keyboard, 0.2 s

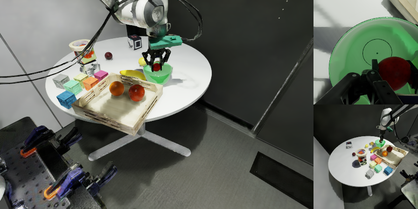R -5 400 695, -1 100 0, -95 -1 -32, 41. Camera 490, -1 68 73, 100 1 0

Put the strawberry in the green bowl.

> f12 x40
